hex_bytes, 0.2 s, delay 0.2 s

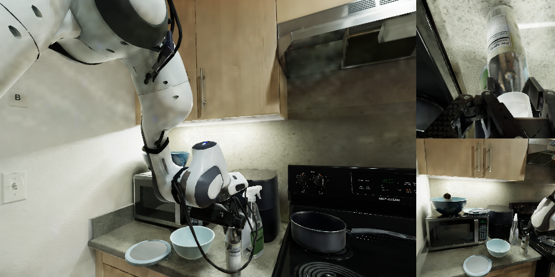R 76 308 696, 25 87 42, -85 -1 53, 43. Camera 472, 0 -1 100, 100 2 0

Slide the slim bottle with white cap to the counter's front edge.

83683B8087F68157FDF69
